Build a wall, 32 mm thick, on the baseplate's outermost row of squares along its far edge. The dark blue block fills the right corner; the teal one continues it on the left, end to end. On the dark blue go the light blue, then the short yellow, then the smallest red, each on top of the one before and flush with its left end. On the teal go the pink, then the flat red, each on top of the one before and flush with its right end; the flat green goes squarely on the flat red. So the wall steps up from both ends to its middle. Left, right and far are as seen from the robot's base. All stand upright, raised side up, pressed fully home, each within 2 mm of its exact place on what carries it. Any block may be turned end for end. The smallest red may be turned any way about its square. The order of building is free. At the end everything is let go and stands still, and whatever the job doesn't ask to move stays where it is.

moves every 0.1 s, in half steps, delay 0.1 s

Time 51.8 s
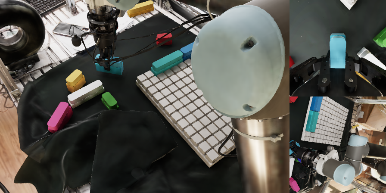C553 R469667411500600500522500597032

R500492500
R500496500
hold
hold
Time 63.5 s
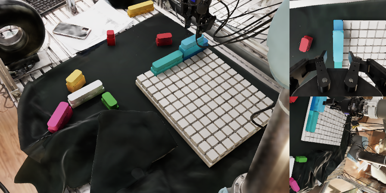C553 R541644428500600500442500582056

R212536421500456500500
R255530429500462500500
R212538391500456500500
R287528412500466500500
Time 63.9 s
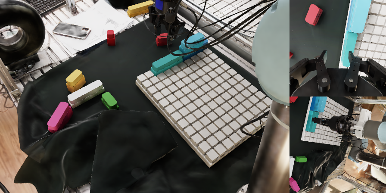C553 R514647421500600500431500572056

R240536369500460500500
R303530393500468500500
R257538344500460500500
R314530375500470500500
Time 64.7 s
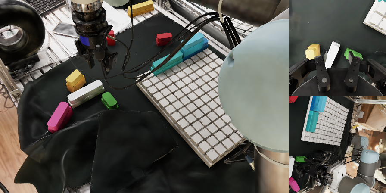C553 R461654390500600500413500549056

R346534334500470500500
R358532331500472500500
R379528349500474500500
R414522388500482500500
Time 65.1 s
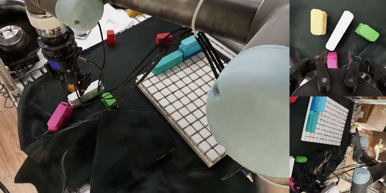C553 R443657371500600500407500537056

R448516429500488500500
R472510461500494500500
R485506482
R491506493
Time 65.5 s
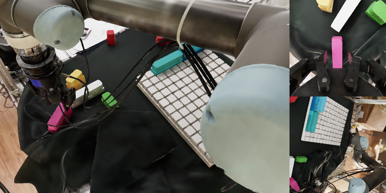C553 R435659361500600500405500532056

R495504498
R497504499
hold
hold
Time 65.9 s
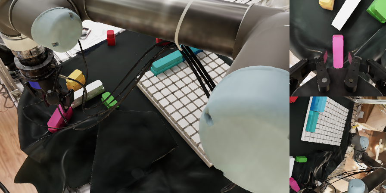C553 R434660360500600500405500531056

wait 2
R501510502
R501520502
R501528502
R502532499
R502532499
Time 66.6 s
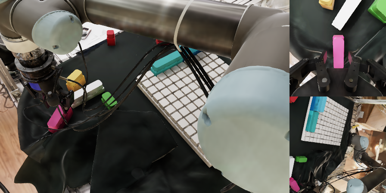C553 R434662360500600500405500531056

R502530499
R502526499
R502524499
R502522499
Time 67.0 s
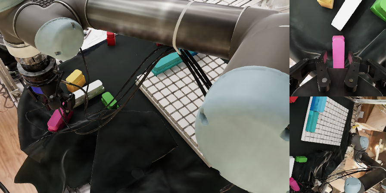C553 R434665360500600500405500531056

R502522499
R503520501
R503518501
R502518499
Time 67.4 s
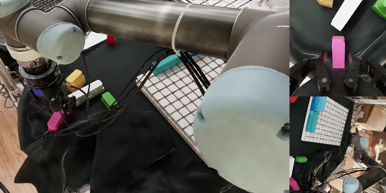C553 R434667360500600500405500531056

R502516499
R502514499
R503512501
R503512501
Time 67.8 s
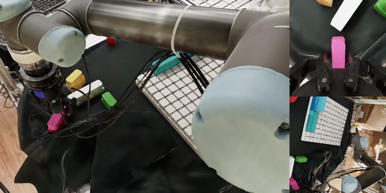C553 R434669360500600500405500531056

R503510501
R502510499
R500510500
R500510500
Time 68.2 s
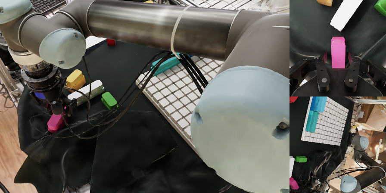C553 R434670360500600500405500531056

R500510500
R502510499
R502510499
R502510499
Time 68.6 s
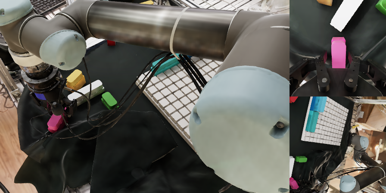C553 R434671360500600500405500531056

R502510499
R502508499
R502506499
R502504499
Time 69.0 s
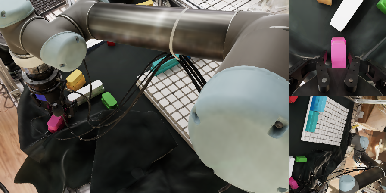C553 R434672360500600500405500531056

hold
hold
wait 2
R501500502500500500460
R501500502500500500460
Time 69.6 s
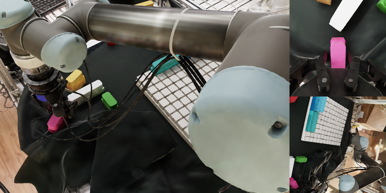C553 R434673360500600500405500531056

R501500502500500500460
hold
R500500500500500500460
R500500500500500500464
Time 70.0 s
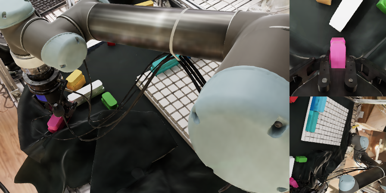C553 R434673360500600500405500531034

R500488500500500500469
R500476500500500500469
R500464500500500500469
R498454501
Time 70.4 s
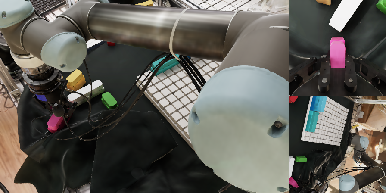C553 R434672360500600500405500531032

R498446501
R498444501
R500444500
R500442500
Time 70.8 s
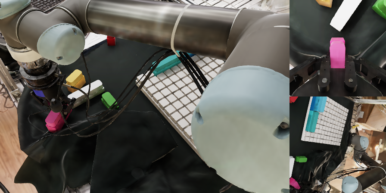C553 R434667360500600500405500531032

R500452500
R500464500
R498476501
R498484501
